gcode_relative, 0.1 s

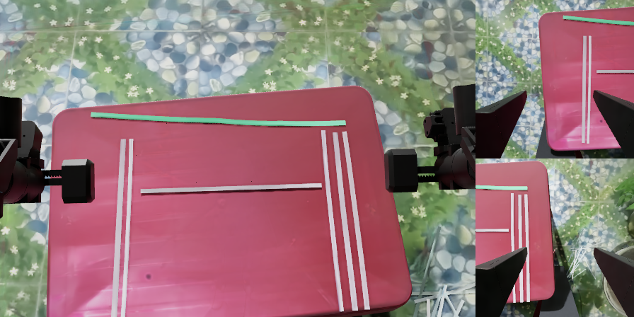R 329 -301 164, 32 -1 -95, 0 -100 1, 85. L 324 306 163, 30 0 -95, 1 -100 0, 86. Camera 39 14 957, 38 -1 -93, -3 -100 0

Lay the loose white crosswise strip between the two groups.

M2
